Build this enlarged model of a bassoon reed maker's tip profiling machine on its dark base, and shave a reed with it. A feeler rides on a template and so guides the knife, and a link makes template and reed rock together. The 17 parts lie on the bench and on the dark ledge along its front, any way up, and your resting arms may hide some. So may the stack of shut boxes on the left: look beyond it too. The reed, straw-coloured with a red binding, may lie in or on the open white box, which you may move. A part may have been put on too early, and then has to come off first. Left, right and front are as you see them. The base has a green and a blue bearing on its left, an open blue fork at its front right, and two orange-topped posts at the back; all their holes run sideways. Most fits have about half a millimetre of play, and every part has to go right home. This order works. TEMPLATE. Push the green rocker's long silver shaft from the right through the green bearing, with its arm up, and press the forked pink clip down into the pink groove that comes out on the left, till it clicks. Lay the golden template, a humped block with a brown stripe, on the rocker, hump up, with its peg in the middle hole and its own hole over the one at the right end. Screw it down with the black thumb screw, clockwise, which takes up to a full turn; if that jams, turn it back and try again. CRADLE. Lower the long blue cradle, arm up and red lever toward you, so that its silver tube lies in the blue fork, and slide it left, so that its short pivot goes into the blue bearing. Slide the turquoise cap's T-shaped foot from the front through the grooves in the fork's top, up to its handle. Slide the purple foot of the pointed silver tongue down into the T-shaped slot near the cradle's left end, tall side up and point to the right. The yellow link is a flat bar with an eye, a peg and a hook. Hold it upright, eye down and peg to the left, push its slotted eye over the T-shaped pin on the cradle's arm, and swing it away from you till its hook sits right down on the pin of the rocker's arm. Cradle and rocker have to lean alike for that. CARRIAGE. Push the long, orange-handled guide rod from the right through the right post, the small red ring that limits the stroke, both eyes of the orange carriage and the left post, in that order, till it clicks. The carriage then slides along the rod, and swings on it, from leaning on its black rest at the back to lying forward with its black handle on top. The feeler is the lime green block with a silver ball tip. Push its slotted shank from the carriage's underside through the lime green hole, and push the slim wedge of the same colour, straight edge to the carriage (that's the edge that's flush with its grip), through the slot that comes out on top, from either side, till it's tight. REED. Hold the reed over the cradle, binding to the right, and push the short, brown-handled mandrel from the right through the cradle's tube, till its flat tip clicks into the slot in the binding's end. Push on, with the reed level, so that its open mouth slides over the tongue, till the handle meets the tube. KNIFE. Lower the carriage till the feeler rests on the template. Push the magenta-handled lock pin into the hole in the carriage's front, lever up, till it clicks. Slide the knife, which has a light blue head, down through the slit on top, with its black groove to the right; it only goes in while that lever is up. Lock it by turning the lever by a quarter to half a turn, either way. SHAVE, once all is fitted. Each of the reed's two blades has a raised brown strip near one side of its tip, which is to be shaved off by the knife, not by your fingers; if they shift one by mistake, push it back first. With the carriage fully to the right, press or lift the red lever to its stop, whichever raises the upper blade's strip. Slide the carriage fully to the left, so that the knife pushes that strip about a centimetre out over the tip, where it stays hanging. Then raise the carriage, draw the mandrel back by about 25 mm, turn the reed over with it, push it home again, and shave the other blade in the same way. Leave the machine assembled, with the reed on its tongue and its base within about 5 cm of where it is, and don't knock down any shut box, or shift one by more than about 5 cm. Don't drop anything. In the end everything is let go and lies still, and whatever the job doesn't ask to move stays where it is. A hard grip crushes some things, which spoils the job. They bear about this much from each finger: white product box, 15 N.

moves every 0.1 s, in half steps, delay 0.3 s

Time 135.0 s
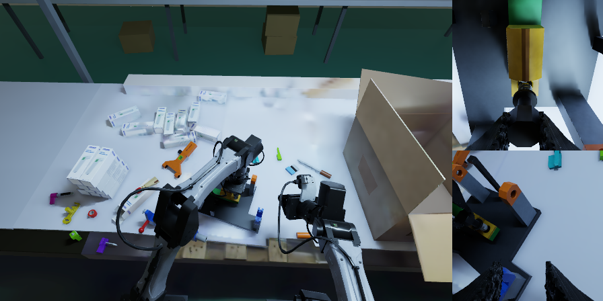C551 R545674339461562568592533522034 L506689355499600504533496594023

hold
L500504500
L500506500
L500506500
L500508500500500502490
L500510500
L500510500
L498512500
L498514500
L498516500
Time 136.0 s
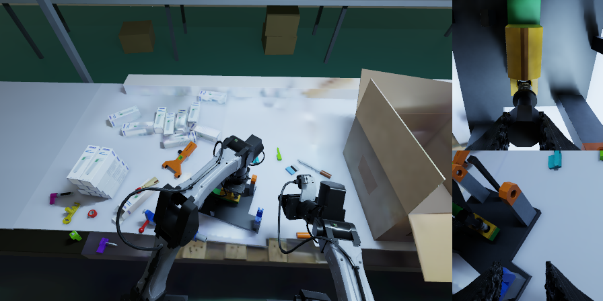C551 R545674339461562568592533522034 L506689355499600504533496594023

L498518500
L500518502
L502516504
L502514506
L502514506
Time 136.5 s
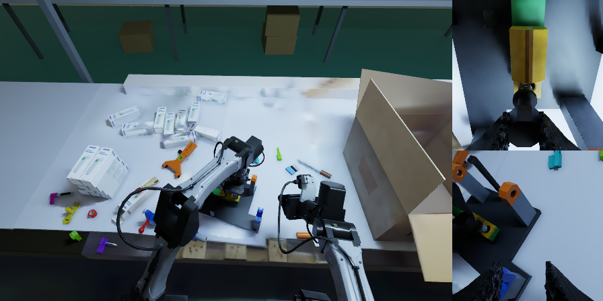C551 R545674339461562568592533522034 L506690354498600503533498594023

L502516506
L502516506
L502516506
L502516506
L502516506
L502516506
L502516506
L502516506
L502516506
L502516506
L502516506
L502516506
L502516506
L502516506
L502506504502500500490
L500498500500500500490
L500490498
L498484496
L498480498
L500478498
L500478500
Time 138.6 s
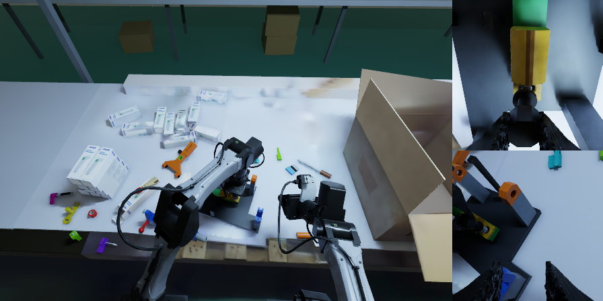C551 R545674339461562568592533522034 L506691354497600503533498594023

L500482498
L500488498
L498492498
L500496498
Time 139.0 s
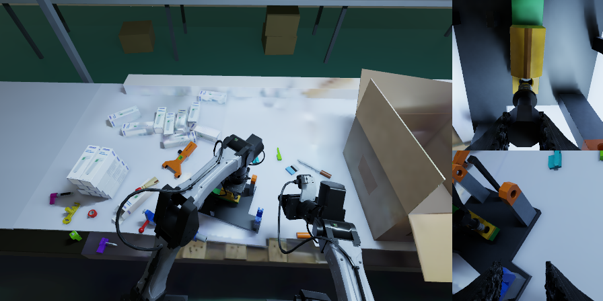C551 R545674339461562568592533523034 L506687354498600504533497594023

L500498498
L500500500502500500490
L502502502
hold
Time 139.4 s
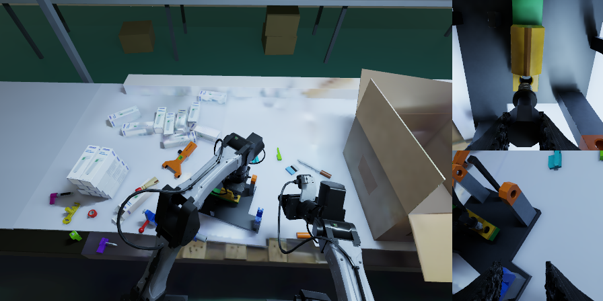C551 R545674339461562568592533523034 L506686354498600504533497594023

L502504504
L502504504504500498490
L502506506
L502508506
L502504506506500498490
L502504506506502498490
L504504506506500496490
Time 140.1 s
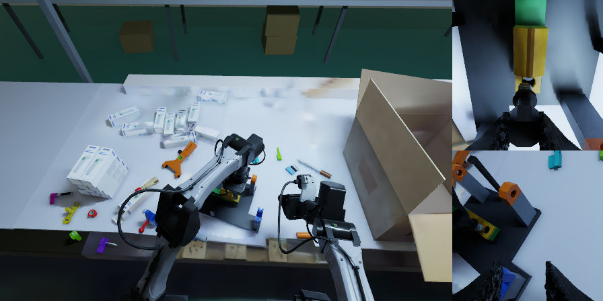C551 R545674339461562568592533523034 L506687354497600503533498594023

L504498508508500496490
L504494508508500496490
L504490508508500494490
L504488506506500494490
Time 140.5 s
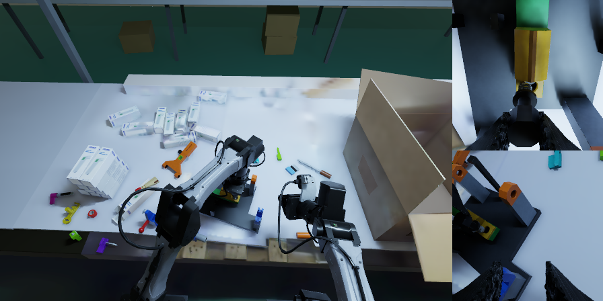C551 R545674339461562568592533523034 L506689354496600502534499594023

L504488506506500496490
L504486506506500496490
L504486506506500496490
L502486504506500496490
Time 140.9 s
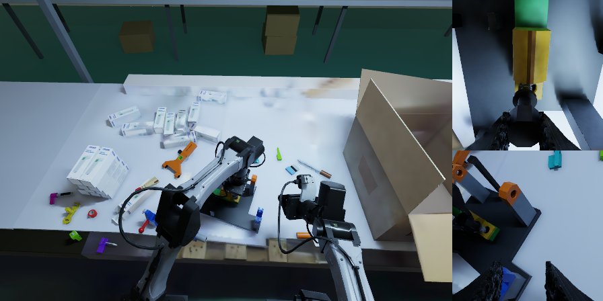C551 R545674339461562568592533523034 L506690354496600503534499594023

L502486502504500496490
L500486502
L500486502
L500490502
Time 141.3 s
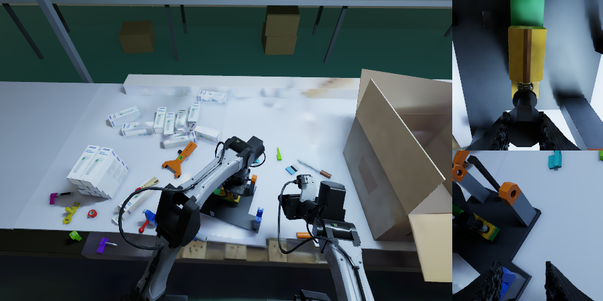C551 R545674339461562568592533523034 L506690354497600504534497594023

L500494502
hold
hold
hold
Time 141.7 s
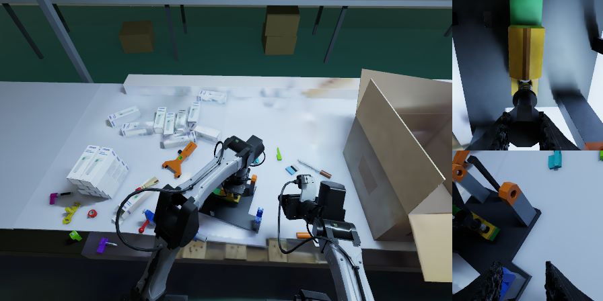C551 R545674339461562568592533523034 L506688354498600505534496594023

L502500502
L502502502
L502504502
L502506502
L502506502
L502506500
L502506500
L502506500
L500506500
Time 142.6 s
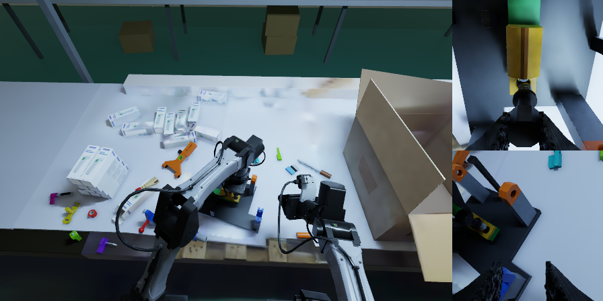C551 R545674339461562568592533523034 L506688355498600506534495594023

L500506500
L500506498
L502506498
L500506498
L500506498
L500506498
L500504498
L500504498
L498506496
L498506496
L498508496
L500504498
hold
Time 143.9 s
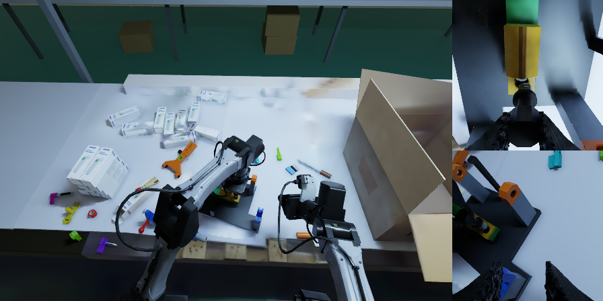C551 R545674339461562568592533523034 L506689355498600506534495594023

hold
hold
hold
L500498500
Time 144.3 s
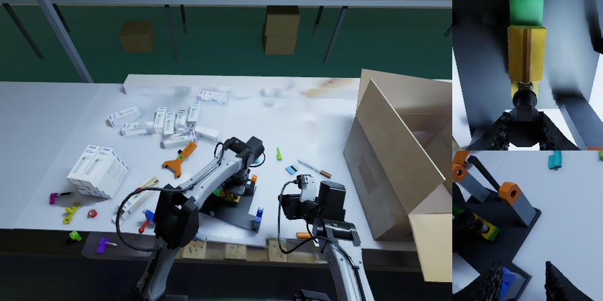C551 R545674339461562568592533523034 L506690354497600505534496594023

L500500500
L500500500500500496490
L500500500
L502498502
L500494504
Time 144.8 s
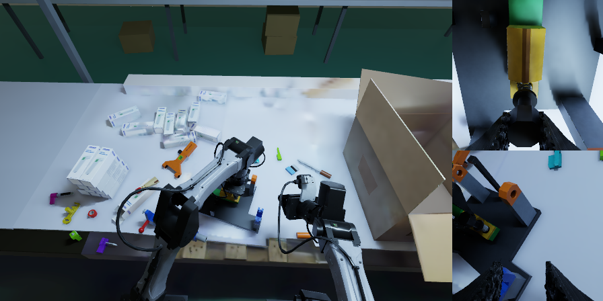C551 R545674339461562568592533523034 L506690355498600505534496594023

L500496502
L500498502
L500500502
L500500502
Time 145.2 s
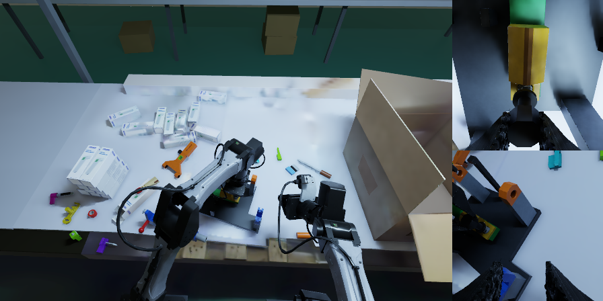C551 R545674339461562568592533523034 L506692354498600504534497594023

L500500502
L500500502
hold
hold
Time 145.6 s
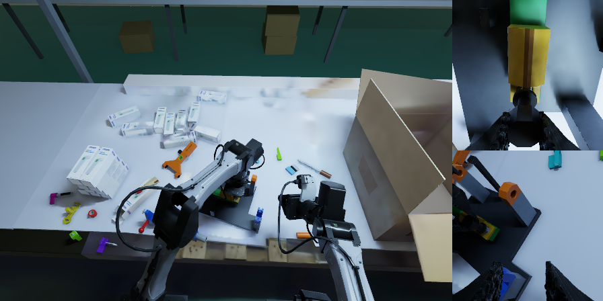C551 R545674339461562568592533523034 L506692354498600505534496594023

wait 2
L500502504498500500490
L500506504494500500490
L500506504
L500508504
L500510502500500502490
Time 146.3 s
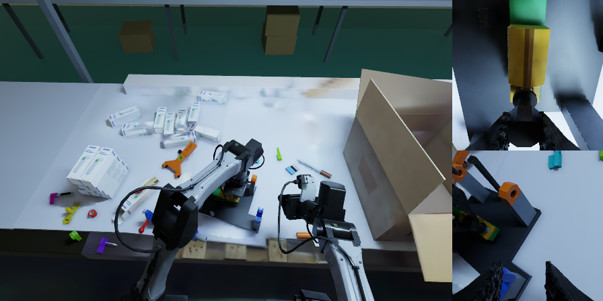C551 R545674339461562568592533523034 L506692354499600505533496594023

L500512500502500502490
L500512498506500500490
L500506498510500498490
L500498498512500497490
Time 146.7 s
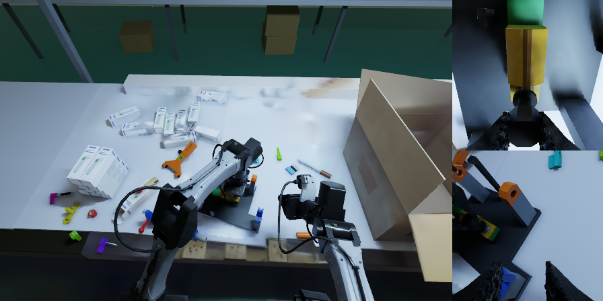C551 R545674339461562568592533523034 L506692355500600505533496594023

L500498500512500497490
L500498502510500500490
L500498502508500502490
L500498504504500504490
